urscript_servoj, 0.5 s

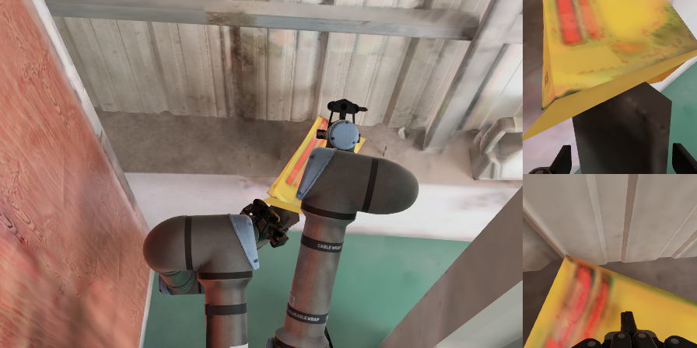R joints 60 -30 95 -180 -88 -5, 710 -463 677, 38 -18 -91, -43 -90 0, 1. L joints -106 -161 -105 29 61 38, 536 -214 613, 31 -60 -74, -89 -45 -1, 87. Camera -95 33 2564, 37 -12 -92, -31 -95 0
servoj([1.0396, -0.5311, 1.6605, -3.1333, -1.5277, -0.0860]) # right
rq_move(253) # right
servoj([-1.8536, -2.8186, -1.8365, 0.5014, 1.0593, 0.6698]) # left
rq_move(1) # left

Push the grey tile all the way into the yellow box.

rq_move(255) # right
servoj([-1.7773, -2.8424, -1.9388, 0.5812, 1.0213, 0.7468]) # left
rq_move(0) # left
